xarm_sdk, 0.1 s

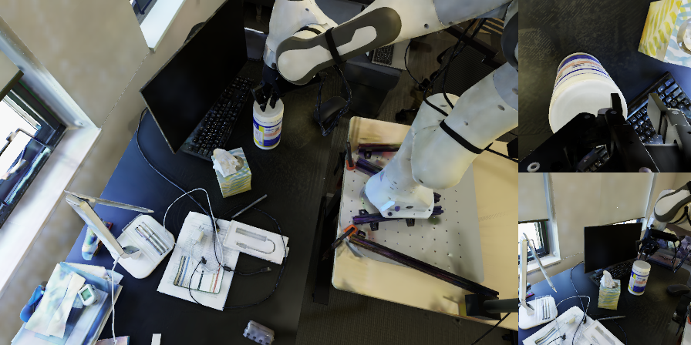R 445 -120 280, 13 12 -98, 72 67 17, 31. Camera 340 475 1015, 10 -44 -89, -98 -22 0
arm.set_servo_cartesian([444.8, -119.9, 280.5, 170.0, -0.2, 132.9])
arm.set_gripper_position(298)

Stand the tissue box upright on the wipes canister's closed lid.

arm.set_servo_cartesian([465.3, -43.1, 237.0, 169.5, -0.1, 125.8])
arm.set_gripper_position(302)
